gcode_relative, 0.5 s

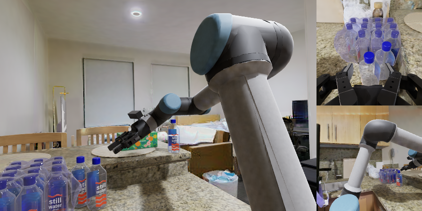R 666 46 207, 22 84 -50, 97 -26 -1, 59. Camera 35 426 357, 71 -70 2, -70 -71 -2

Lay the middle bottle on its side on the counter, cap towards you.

G91 G1 X9.0 Y35.0 Z-20.6
